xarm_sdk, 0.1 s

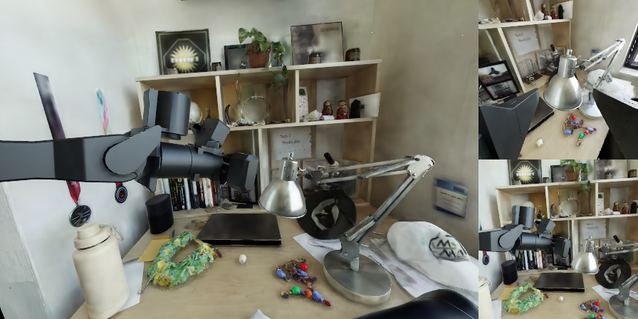R 557 -39 393, 96 -14 -25, -16 -98 -8, 68. Camera 258 -268 480, 77 61 -19, 61 -79 -7
arm.set_servo_cartesian([557.0, -38.7, 392.6, -162.1, -74.7, -26.7])
arm.set_gripper_position(675)

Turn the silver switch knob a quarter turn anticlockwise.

arm.set_servo_cartesian([598.1, -50.6, 399.3, -137.3, -80.1, -53.4])
